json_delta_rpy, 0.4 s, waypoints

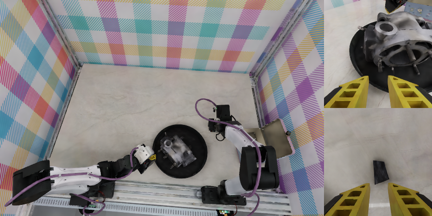R 347 -285 46, 45 -4 -89, -4 -100 2, 23. L 158 39 96, 58 -68 -46, -76 -65 0, 25. Camera -90 -10 1000, 48 1 -88, 5 -100 1

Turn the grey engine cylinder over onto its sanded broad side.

{"right": {"position": {"x": 14.6, "y": 0.2, "z": 6.3}, "rotation": {"roll": 0.7, "pitch": -4.3, "yaw": -0.5}}}
